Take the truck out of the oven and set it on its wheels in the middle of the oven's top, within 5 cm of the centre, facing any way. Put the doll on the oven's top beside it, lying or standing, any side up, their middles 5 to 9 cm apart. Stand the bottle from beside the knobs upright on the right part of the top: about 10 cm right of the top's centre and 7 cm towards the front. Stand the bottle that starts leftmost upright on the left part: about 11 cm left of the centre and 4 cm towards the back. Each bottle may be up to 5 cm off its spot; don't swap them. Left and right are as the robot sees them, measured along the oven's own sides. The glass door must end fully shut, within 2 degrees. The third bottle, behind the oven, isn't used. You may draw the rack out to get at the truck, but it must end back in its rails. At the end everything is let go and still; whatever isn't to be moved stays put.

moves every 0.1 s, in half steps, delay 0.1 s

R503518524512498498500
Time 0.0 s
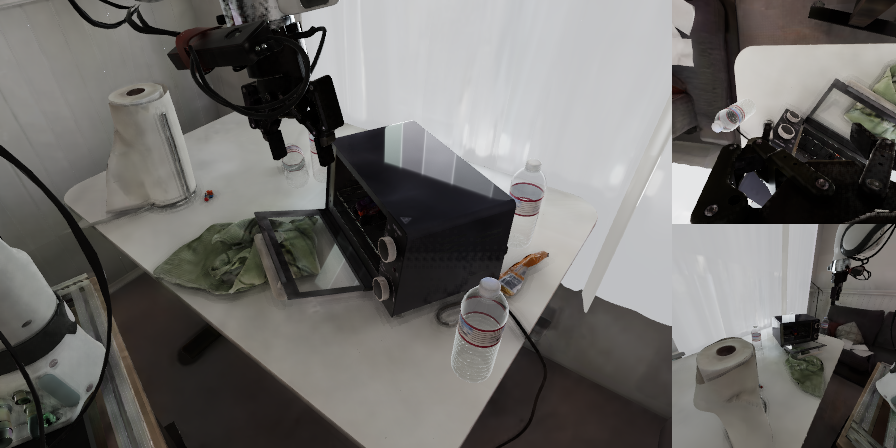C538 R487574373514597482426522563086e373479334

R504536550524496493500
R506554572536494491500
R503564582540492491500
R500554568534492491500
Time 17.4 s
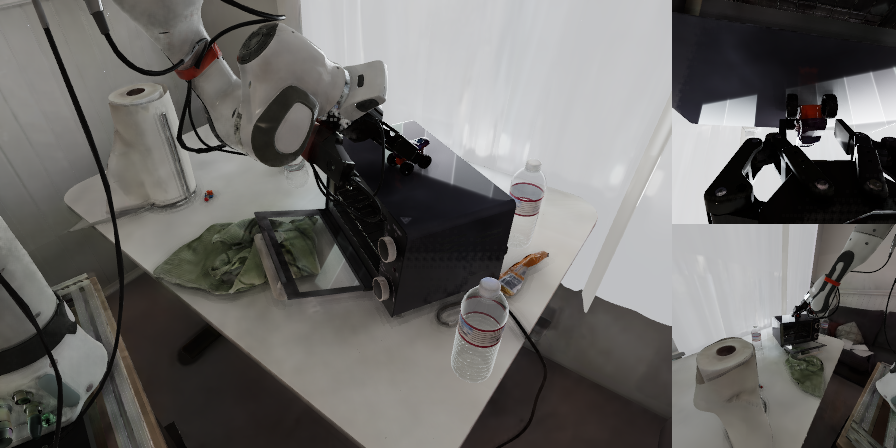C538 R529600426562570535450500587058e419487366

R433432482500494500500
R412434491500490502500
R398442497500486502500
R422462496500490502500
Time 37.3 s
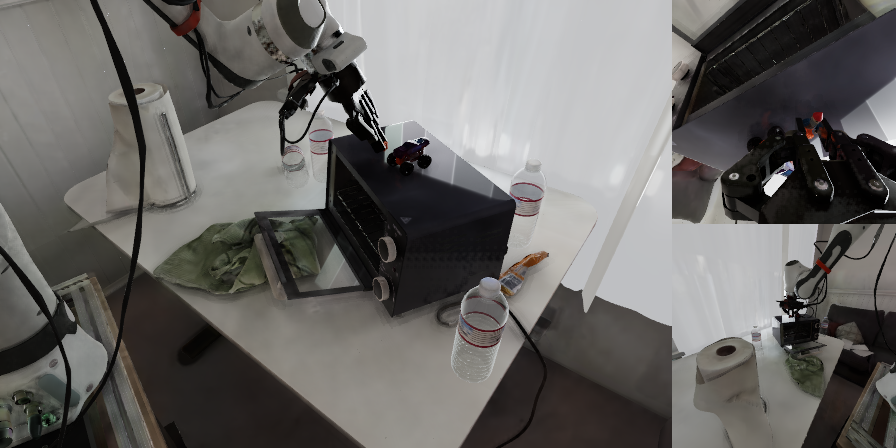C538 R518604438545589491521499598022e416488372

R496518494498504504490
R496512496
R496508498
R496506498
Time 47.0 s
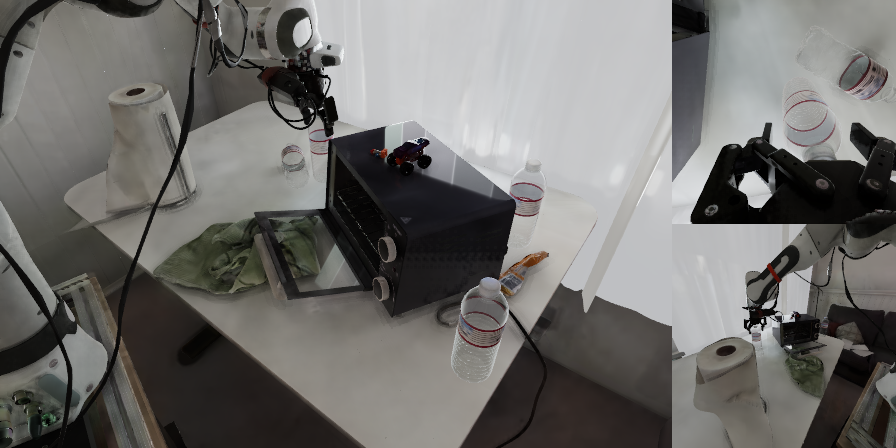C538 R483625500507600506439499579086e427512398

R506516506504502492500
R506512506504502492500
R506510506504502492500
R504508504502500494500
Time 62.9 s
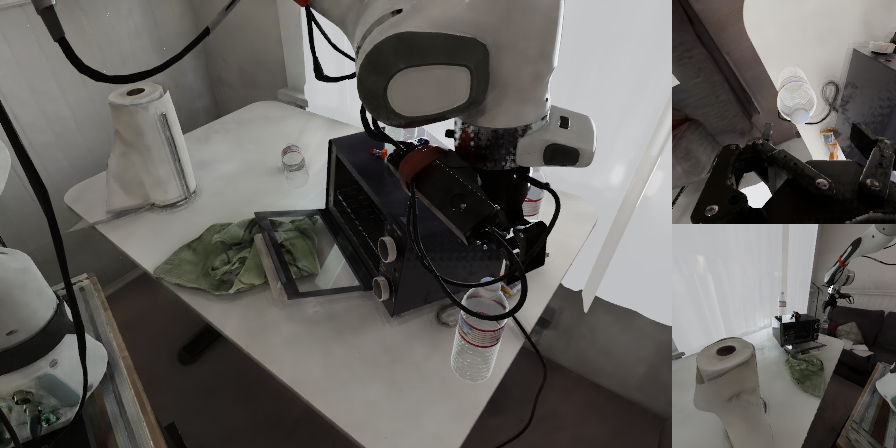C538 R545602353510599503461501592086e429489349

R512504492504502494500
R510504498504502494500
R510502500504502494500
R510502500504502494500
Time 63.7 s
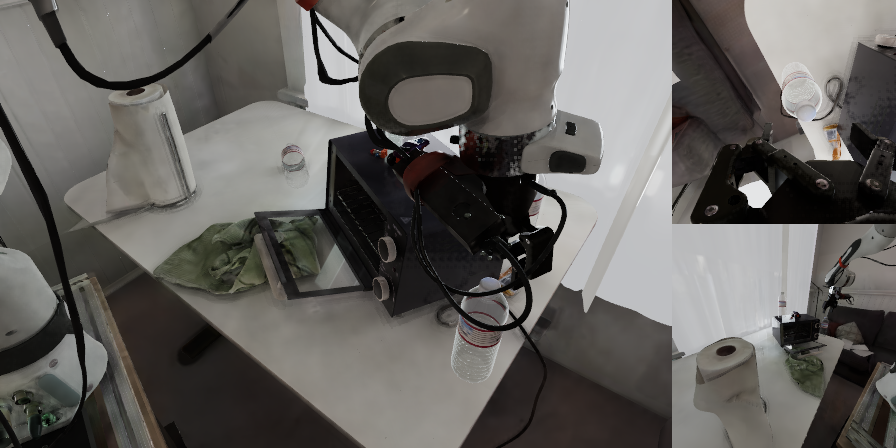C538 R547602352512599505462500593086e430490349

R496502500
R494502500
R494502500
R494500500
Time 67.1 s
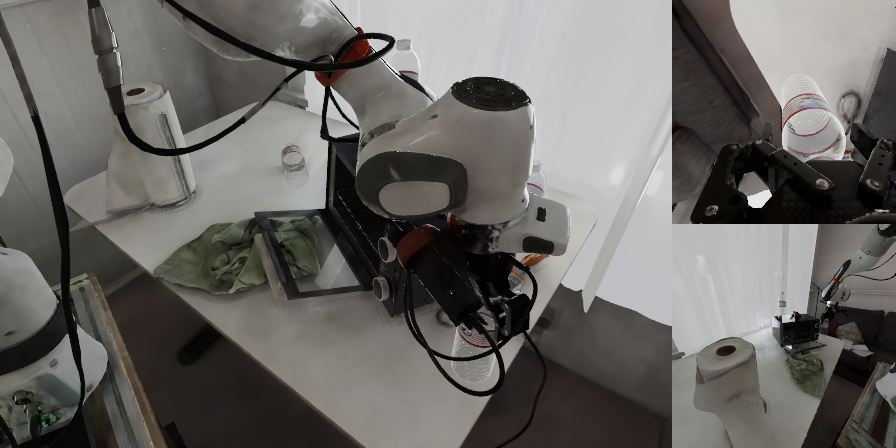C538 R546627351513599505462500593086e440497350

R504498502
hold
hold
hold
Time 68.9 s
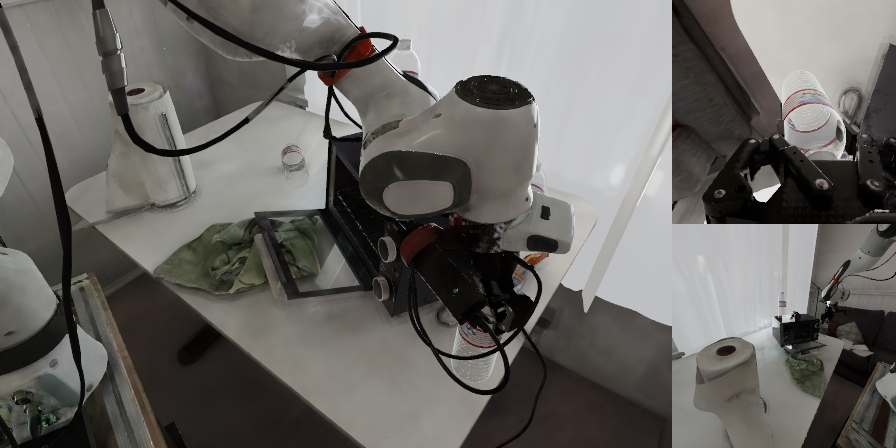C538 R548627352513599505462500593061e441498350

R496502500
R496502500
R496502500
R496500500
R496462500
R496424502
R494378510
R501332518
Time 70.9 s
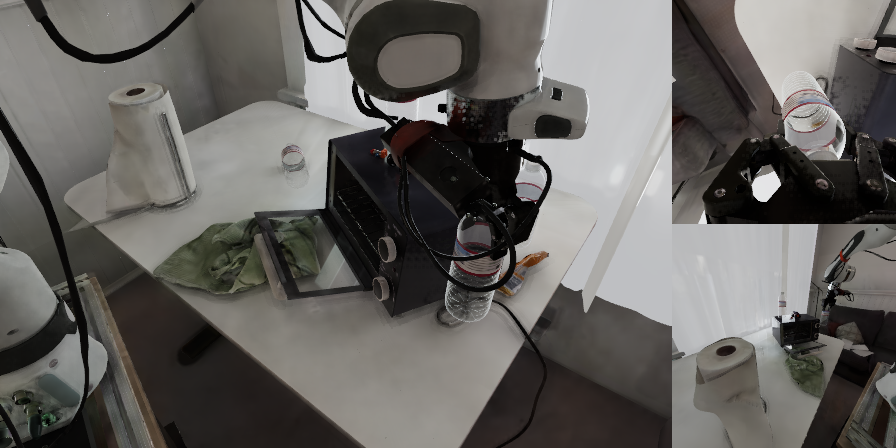C538 R544595357511599505462499592060e425487349

R504490500
hold
hold
R500506500
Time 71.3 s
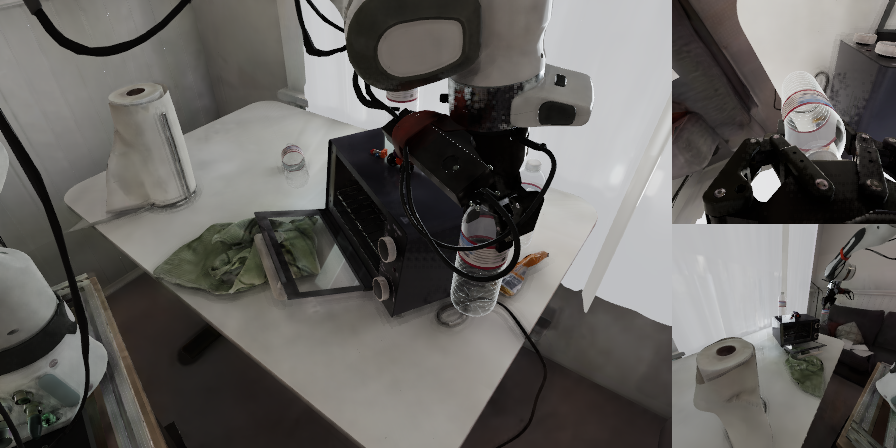C538 R545593358512599505462500592060e425487349

R500506500
R500506500
R500506500
R500506500
R500506500
R500504500
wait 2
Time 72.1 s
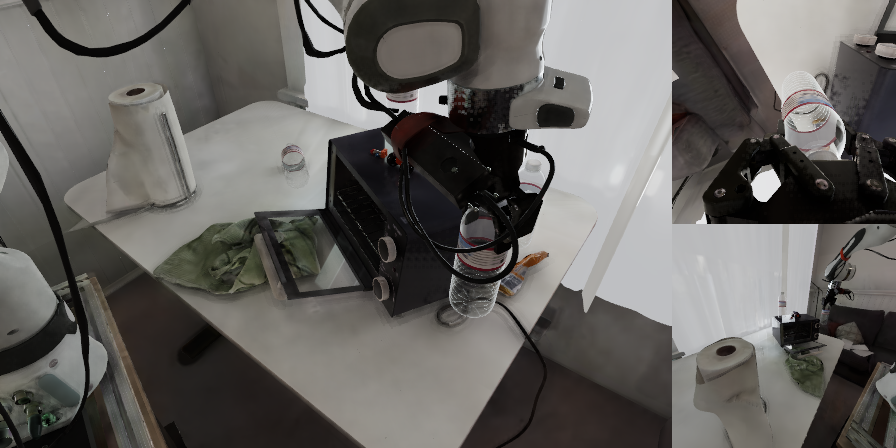C538 R544594357512599505462500593060e425487349

hold
hold
hold
hold
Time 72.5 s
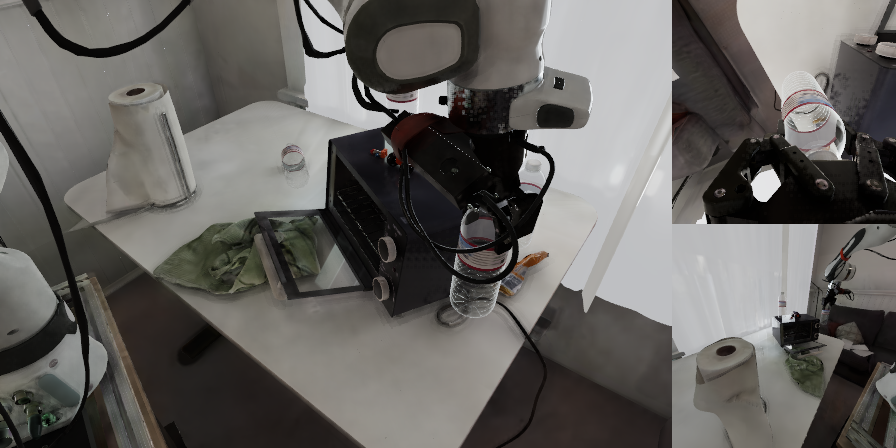C538 R545594357512599505462500593060e424486349

hold
R495454516
R489408530
R480368551
R466338567
R466372551
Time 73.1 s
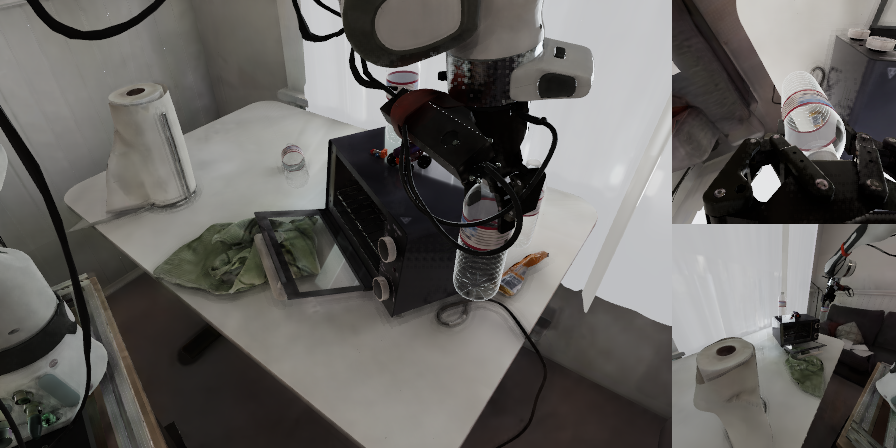C538 R545582363514599505461501592060e420485349

R458406555
R454440557498504506490
R450458566498504506490
R458472553498502506490
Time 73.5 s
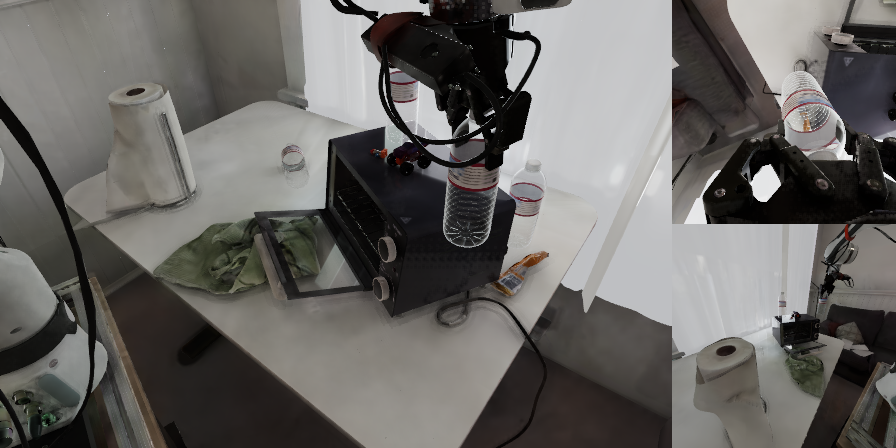C538 R541570372515599506461501592060e414482349

R454480559498502506490
R446486562498502506490
R440490572498504506490
R444490560498504506490
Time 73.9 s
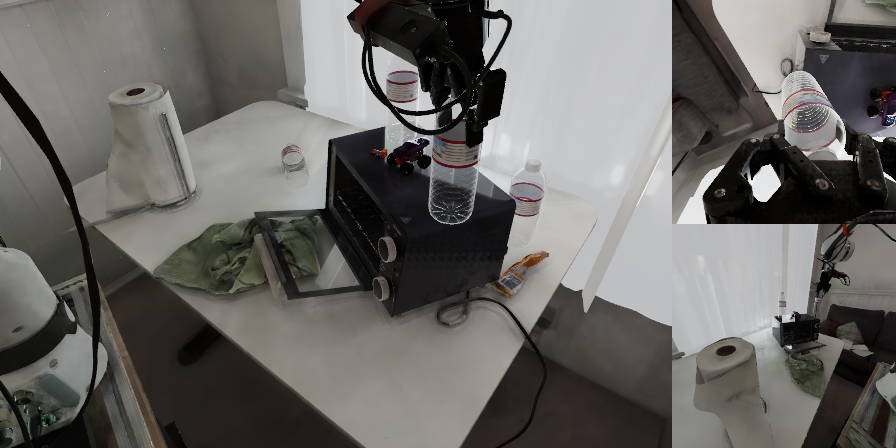C538 R537568383515599506461500592060e412481351

R444492560498504504490
R448496554
R452498550
R457498543
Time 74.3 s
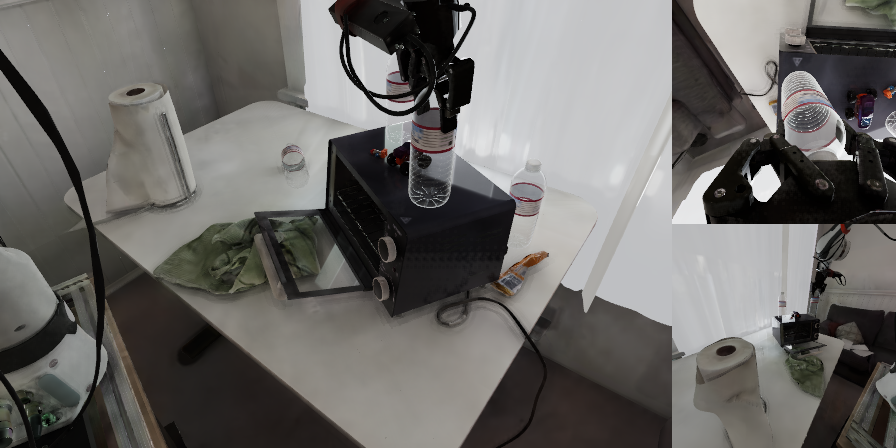C538 R531569393514599506461500592060e410481352

R469506529
R476512515
R484516505
R488516500
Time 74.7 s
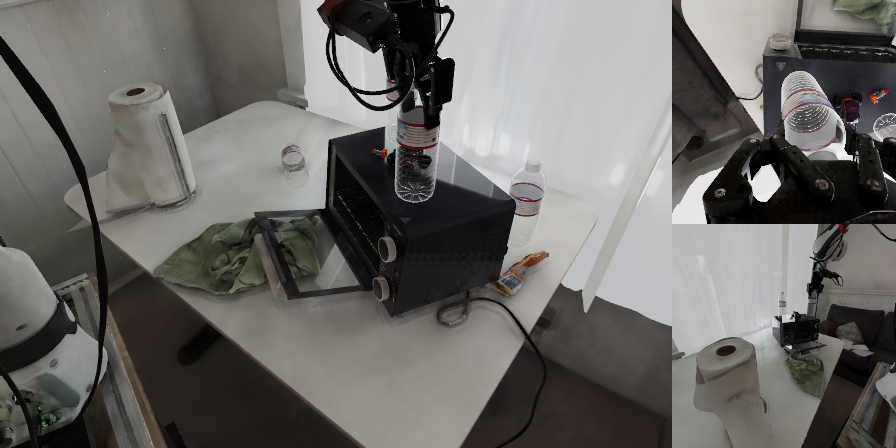C538 R528571397513599506461500592060e409481352

R490514502
R492514504
R492514506
R492514508
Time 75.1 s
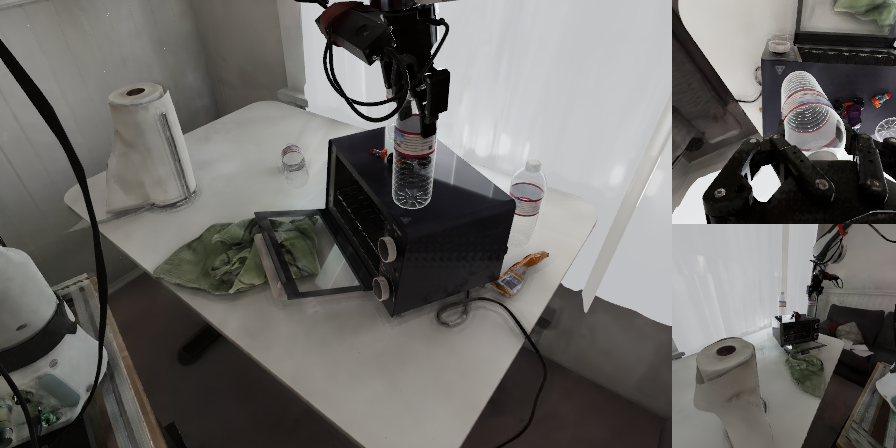C538 R527574397513599506461500592060e409481352

R494508506
R496504504
hold
hold
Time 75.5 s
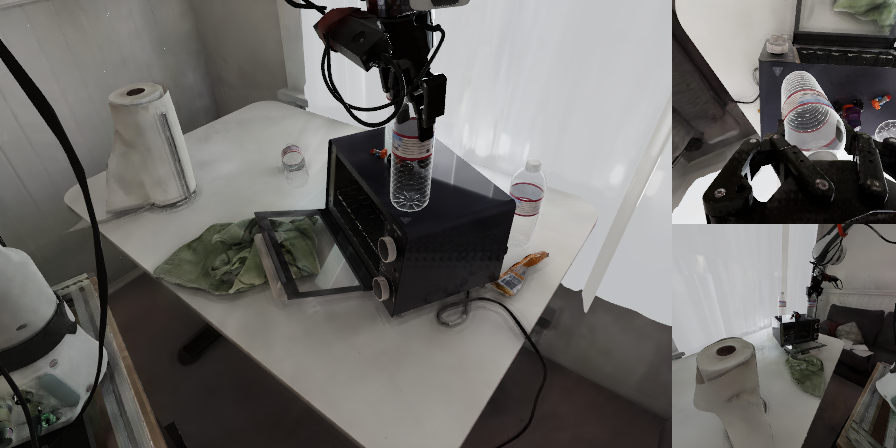C538 R526575398513599506461500592061e409481353

hold
R498500502498502500526
R498500500498502500526
R498500500498502500526
R498500498500500502519
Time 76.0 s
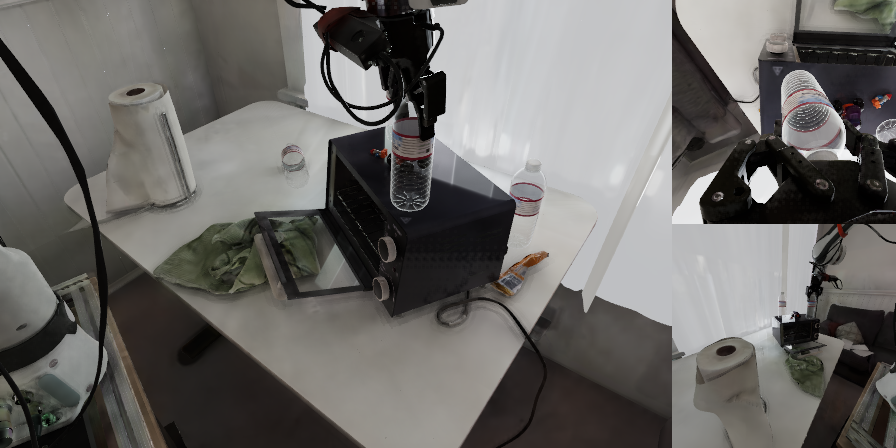C538 R527575398514599505462501592076e409481353

R498504498500500502510
R496506498
R496506498
R496506498
R496506498
R496506498
R496506498
R498504498
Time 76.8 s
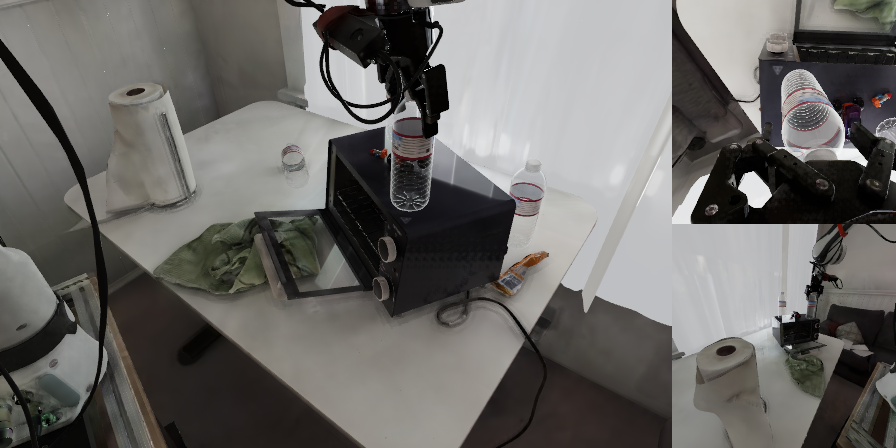C538 R526575398514599505462501592086e409481352

hold
hold
hold
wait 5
R474474491
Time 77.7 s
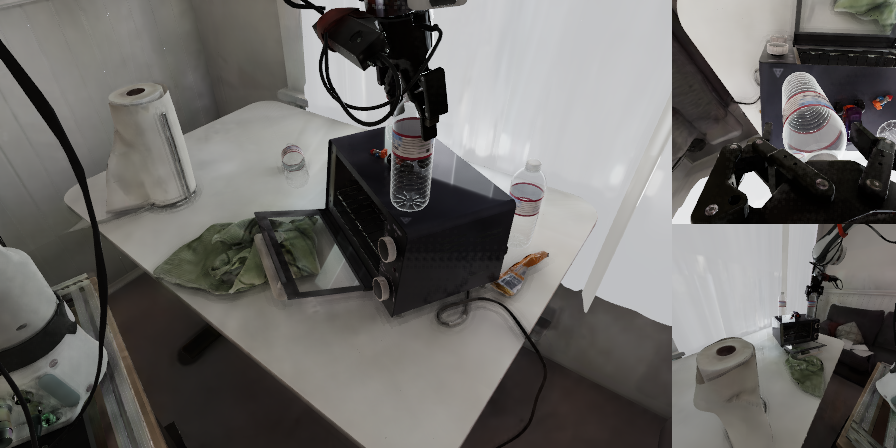C538 R526576398513599505462501593086e408480352

R447448480
R421450470506500504500
R401460461512500504500
R393478457514500506500
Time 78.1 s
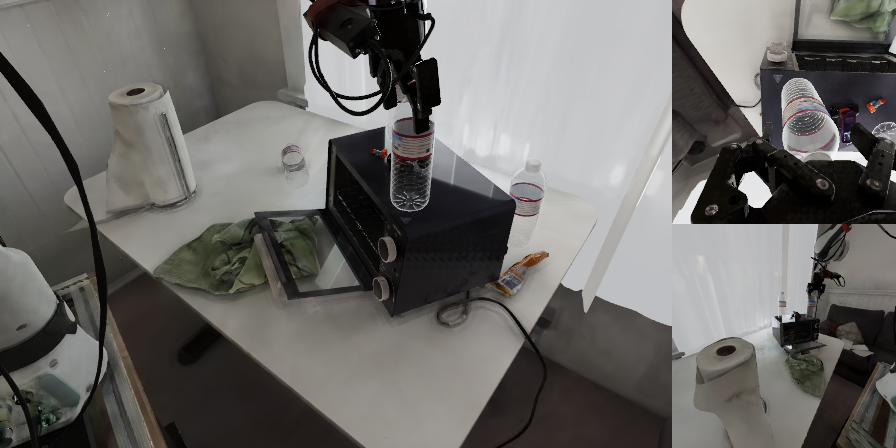C538 R520570396511599506463498593086e403479350

R403520459518502507500
R415552467522502507500
R429576472524502509500
R451570480520502503500
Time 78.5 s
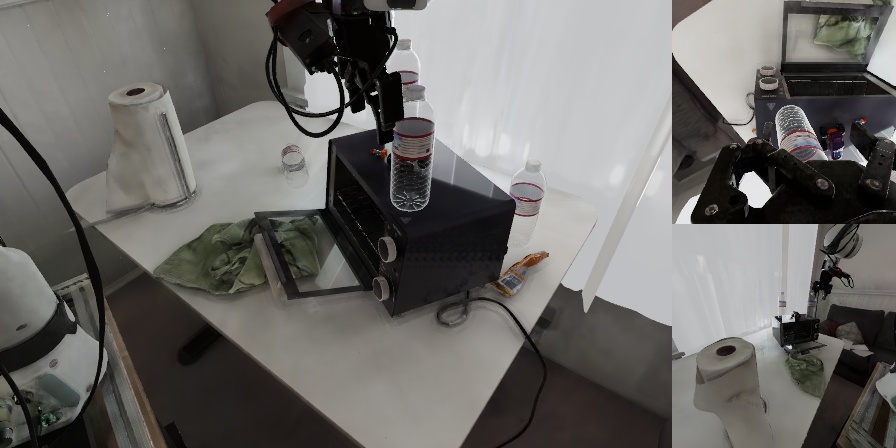C538 R508574391504599516464486592086e395478346

R459572483520504503500
R460572485520504501500
R456578485524504503500
R464564487518504501500
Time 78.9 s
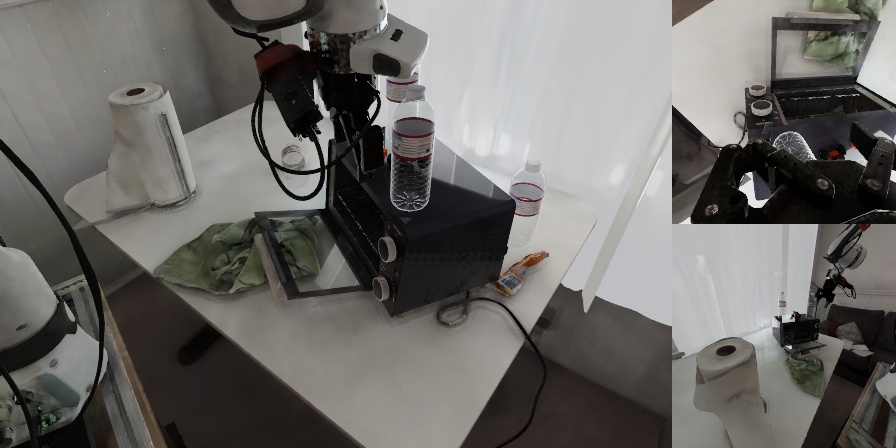C538 R502584389499597525466476591086e394478344

R464566485520504501500
R464570487520504501500
R460580487522504503500
R468570487516504501500
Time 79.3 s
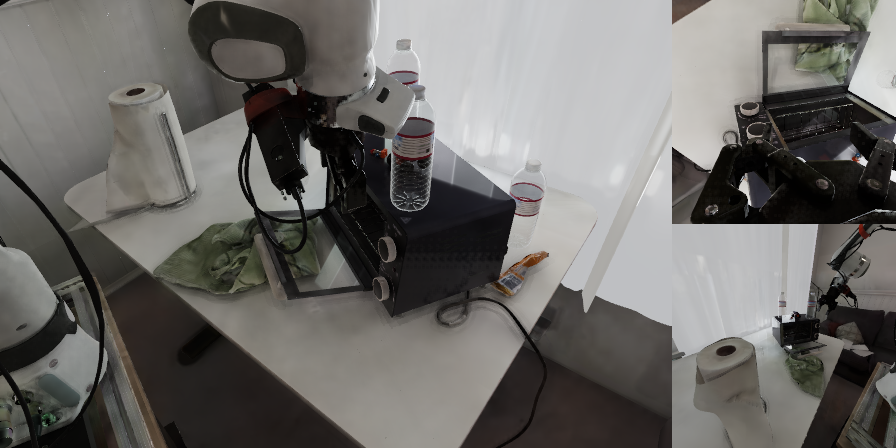C538 R496594387495593536469465588086e395478343

R468574485516504501500
R466576485518506503500
R461584483520506505500
R469574481514504504500
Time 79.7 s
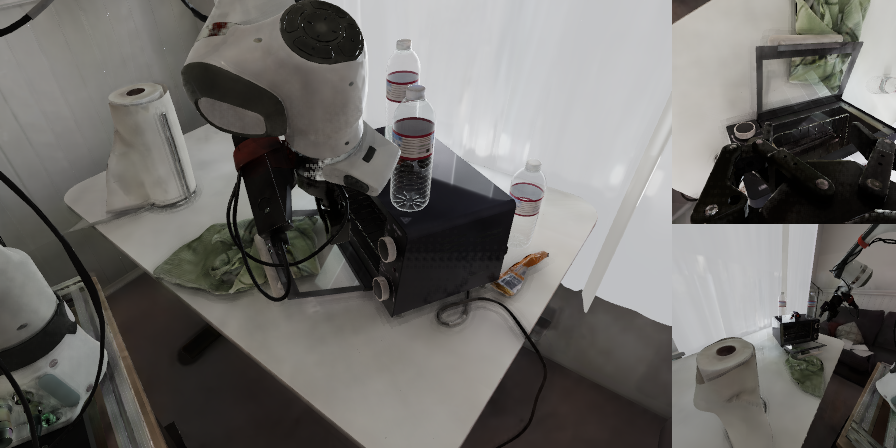C538 R489605385491587548473452583086e399478343

R467576477514504504500
R465578475514504506500
R459584473518504507500
R463572475514504506500
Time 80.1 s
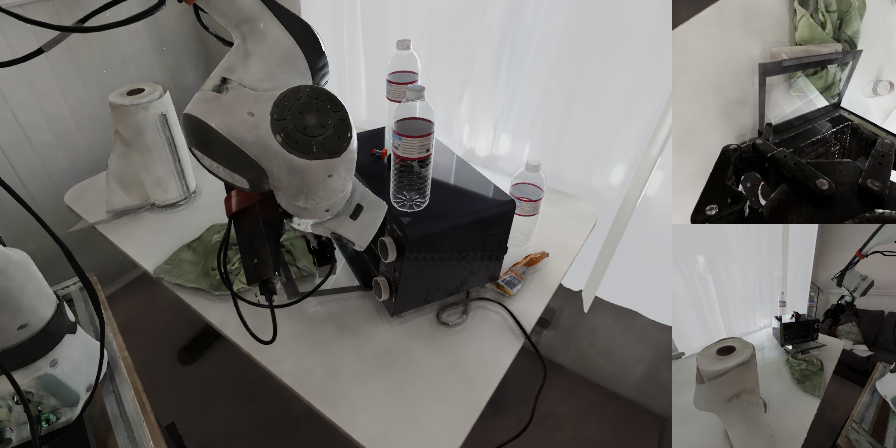C538 R484615382489582556477443579086e405479345

R461574475516502507500
R459576475516502509500
R453582475520504511500
R461570475514504510500
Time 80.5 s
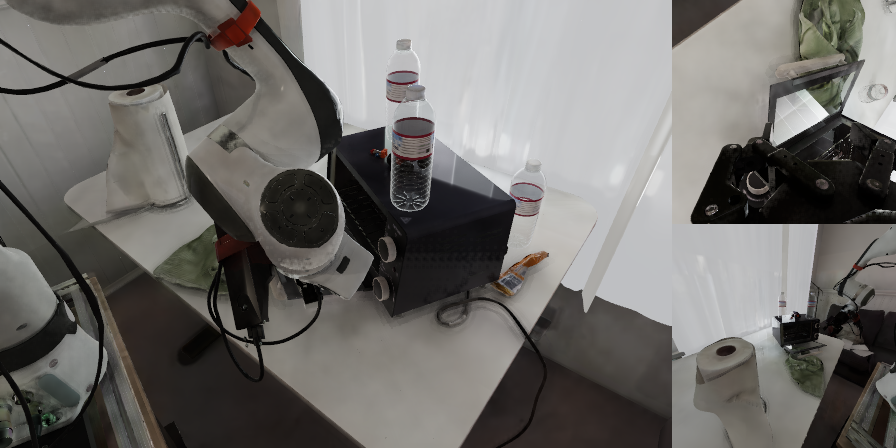C538 R478625379486576564480435573086e414482347

R464574495512502508500
R466572513510502506500
R469568529508500506500
R477554523504500506500
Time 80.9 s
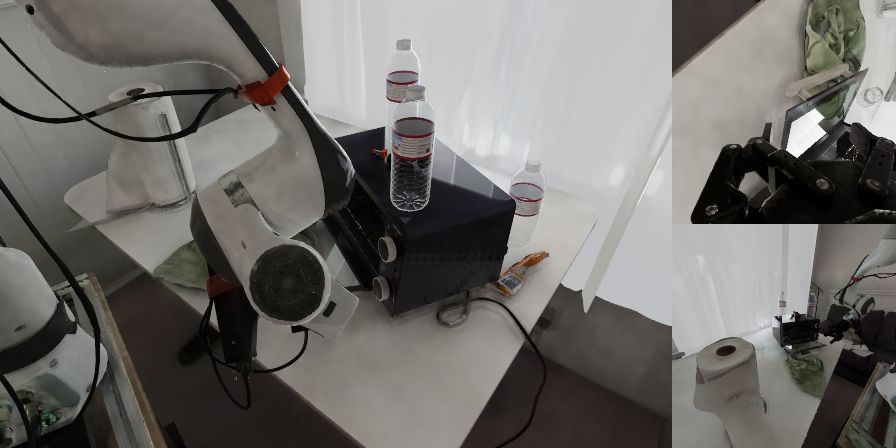C538 R473635380485571569484429569086e423486350

R483546527
R491536526
R495530528
R495526526
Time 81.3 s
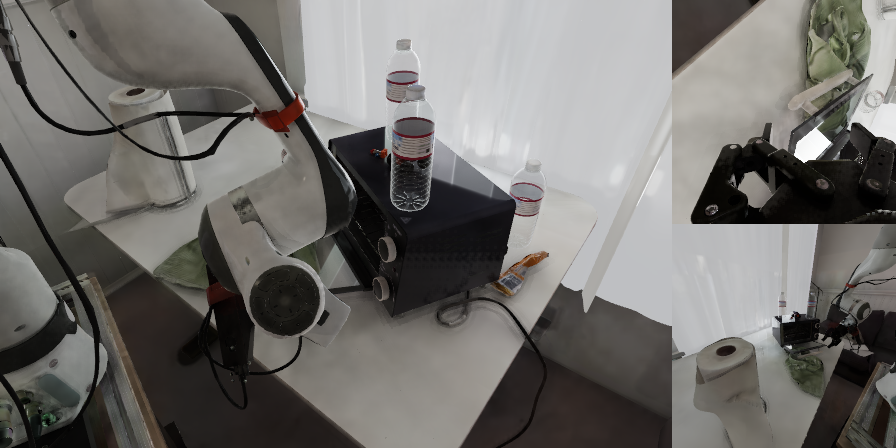C538 R471640384484569571485428567086e428489353

R495526522
R495524516
R494524512
R494524510
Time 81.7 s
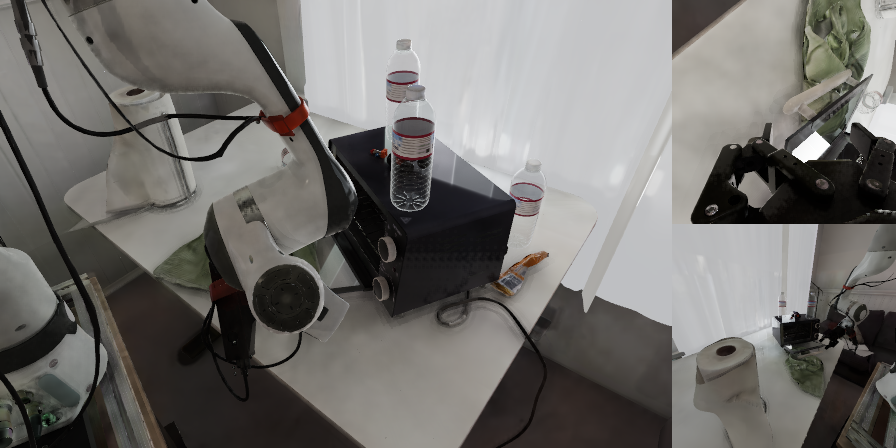C538 R470641388483568571485427566086e430490354

R496526510
R496524506494500498500
R498522502494500498500
R498520496492500498500
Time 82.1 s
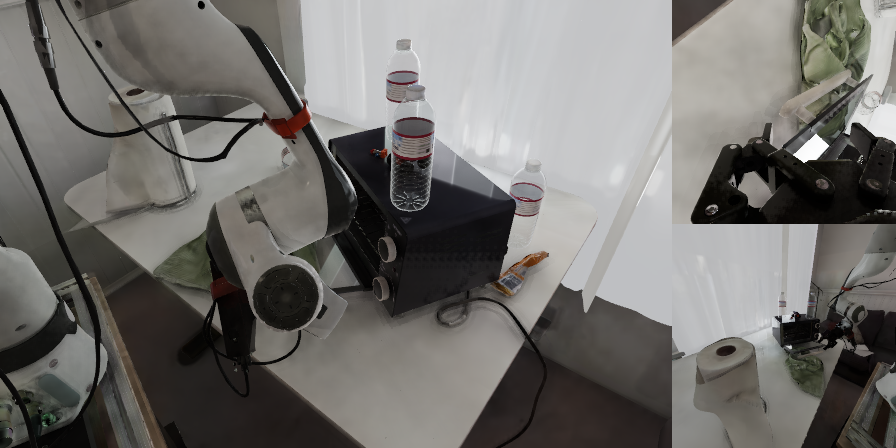C538 R469643390483567572485426566086e431491355

R498518494492500498500
R500516492492500498500
R500514492492500498500
R498514494492500500500
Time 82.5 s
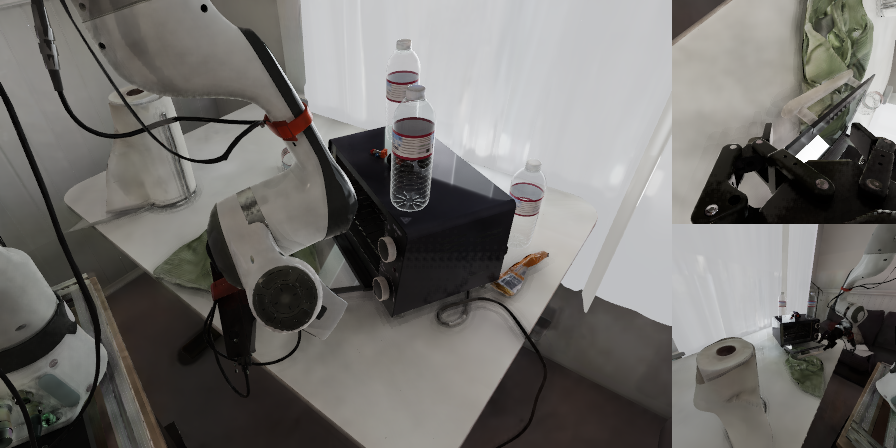C538 R470643390484568571485427566086e431491356

R498510496
R498506498
hold
hold
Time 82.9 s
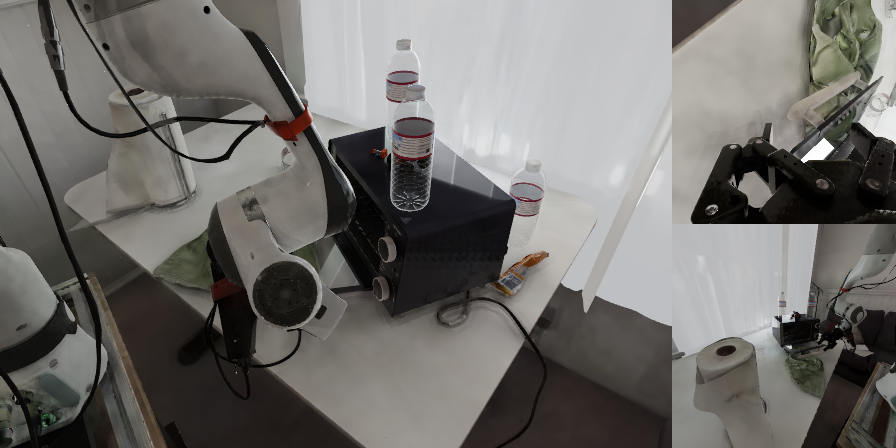C538 R469645390483570569484429568086e432492356

hold
hold
hold
hold
hold
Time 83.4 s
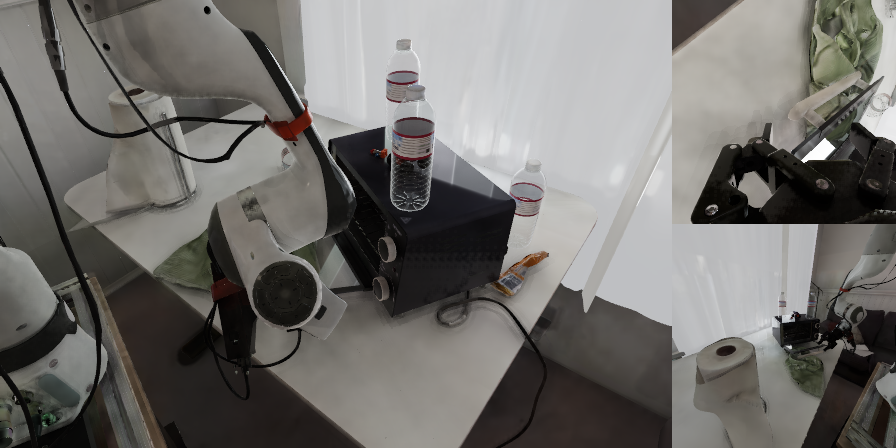C538 R469645389483570569485429568086e432492356

hold
hold
hold
R504478502
R506458504
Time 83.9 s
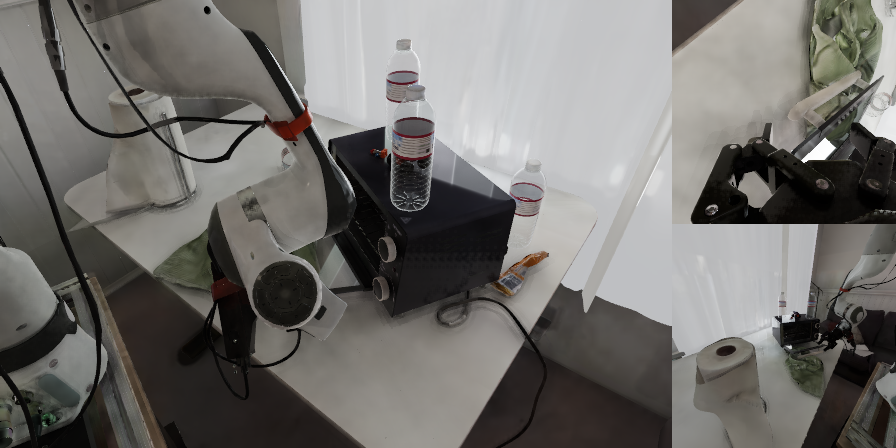C538 R469645389484570569485429569086e431491356

R514432506
R518410507
R528394511
R534386515
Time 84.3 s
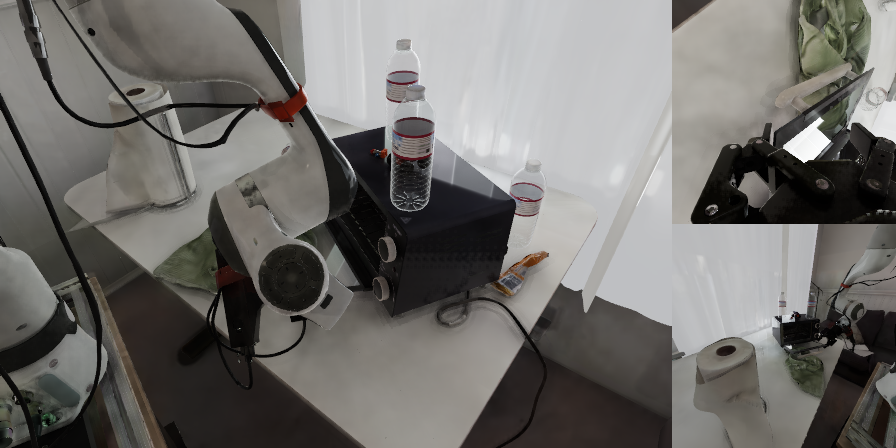C538 R473639390484570569486429569086e427489354

R545384523
R553386528
R563396534504496500500
R569406536506494502500
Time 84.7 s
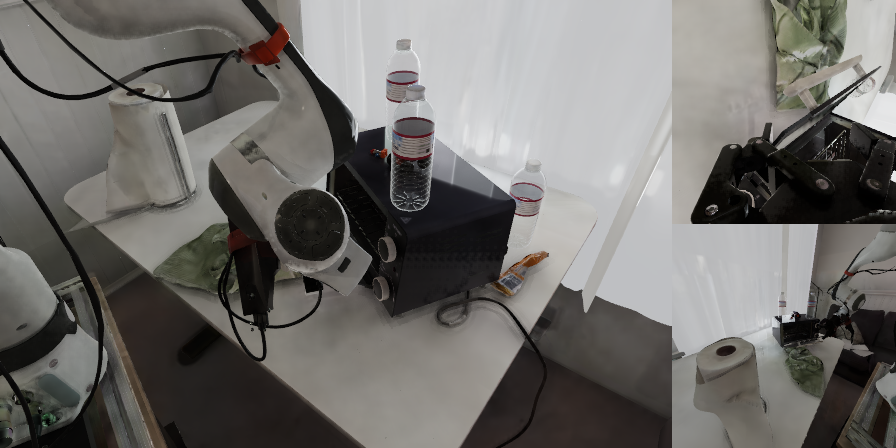C538 R483623393486571569486430570086e418484351

R557432532504494504500
R543454525504492504500
R526474515502492504500
R514488510500492506500
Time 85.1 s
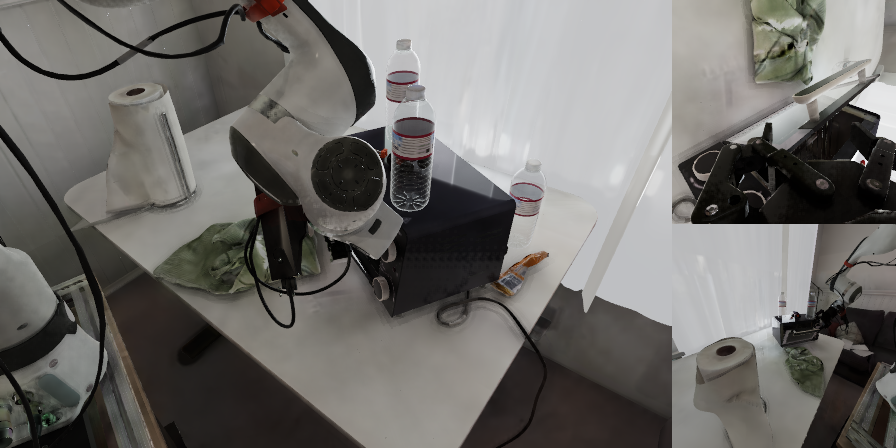C538 R492613398488570570485429569086e416483350

R508494506500492506500
R506498504500492506500
R506498504500492506500
R508498504500494506500
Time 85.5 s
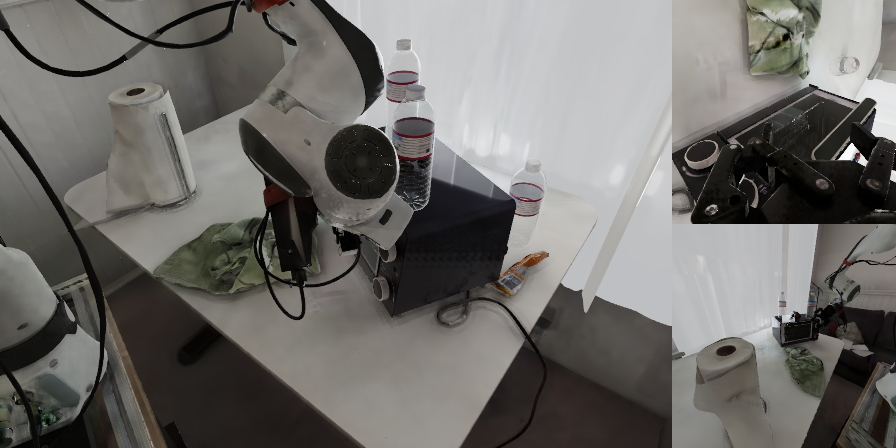C538 R495612399488570570485429569086e417483351

R506498504500494506500
R500500502500492506500
R496502502500492506500
R492502500500492506500
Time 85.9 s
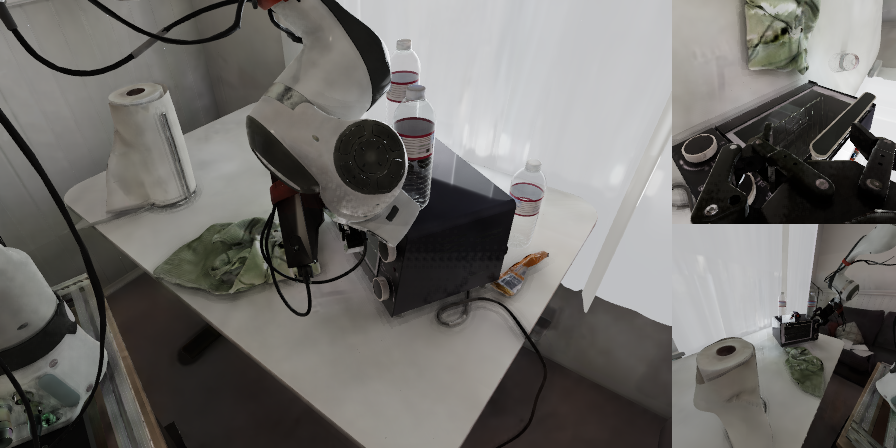C538 R497611400488570570485429569086e417483351

R490504498500492506500
R490502498500492506500
R490502498500492506500
R494502498500494506500
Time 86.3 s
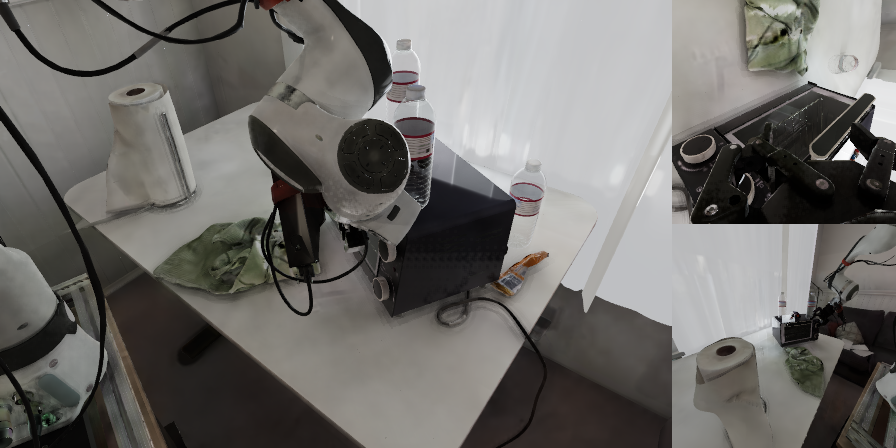C538 R496611400486570570485429568086e418484351

R496502496
R500502496
hold
hold
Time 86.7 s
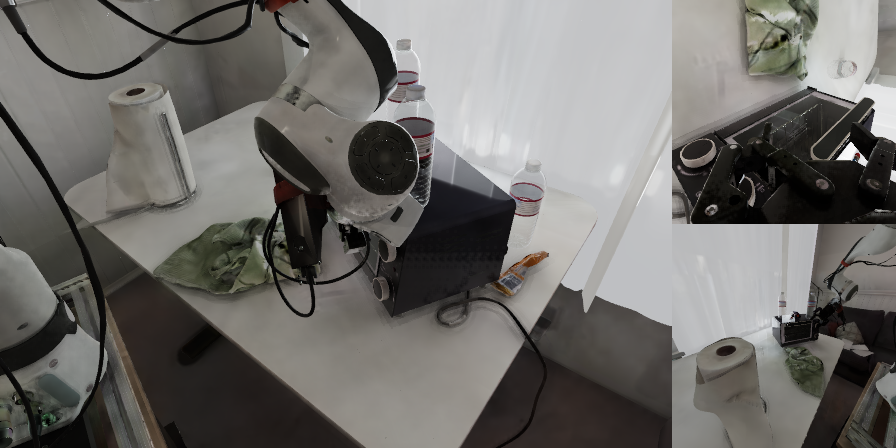C538 R496612400483570570485428568086e419484352

hold
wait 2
R486484490
R475468479
R457446463
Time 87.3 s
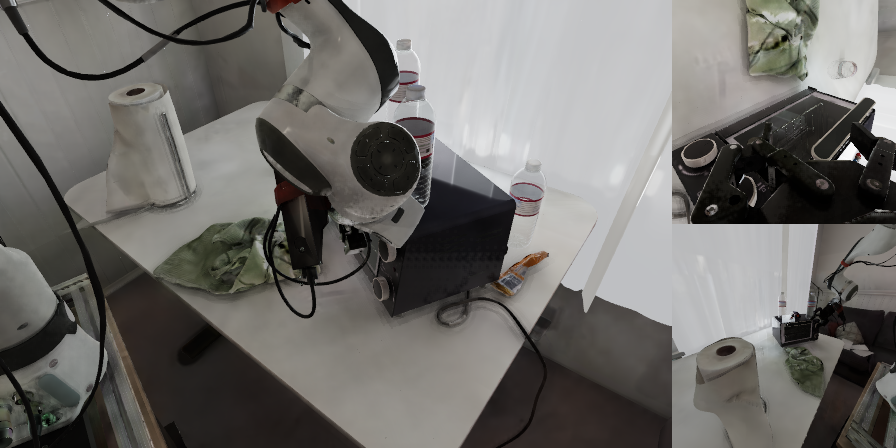C538 R496612399482570569485429568086e418484351

R442426452
R428412444
R420404440
R435426458504504496500
